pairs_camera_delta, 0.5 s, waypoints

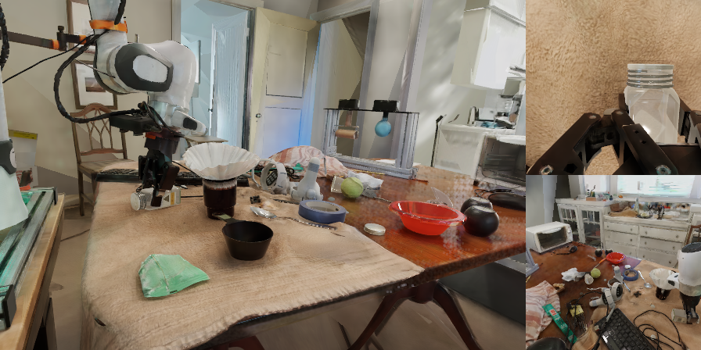R -255 56 697, -22 98 4, -73 -19 66, 43. Camera 243, 6 -97 -22

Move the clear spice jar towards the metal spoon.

position x=-6 y=-110 z=-32 rotation rx=-3.9 ry=-1.2 rz=+3.7 grip=-40
